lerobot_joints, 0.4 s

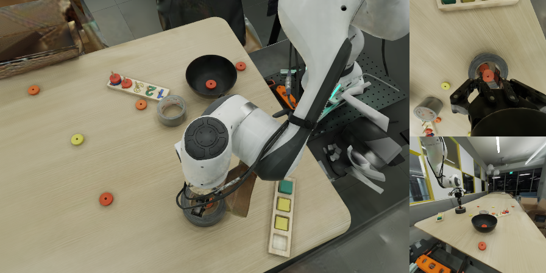R joints 26 22 -2 -114 -1 137 65, 554 253 69, -1 0 -100, 64 77 -1, 36. Camera 627 436 795, -17 -43 -89, -93 38 0
{"j1.pos": 26.1, "j2.pos": 22.0, "j3.pos": -1.6, "j4.pos": -114.2, "j5.pos": -1.1, "j6.pos": 136.7, "j7.pos": 65.2, "grip.pos": 42}

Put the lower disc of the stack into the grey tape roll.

{"j1.pos": 26.1, "j2.pos": 26.1, "j3.pos": -1.5, "j4.pos": -113.8, "j5.pos": -1.0, "j6.pos": 140.6, "j7.pos": 65.2, "grip.pos": 0}
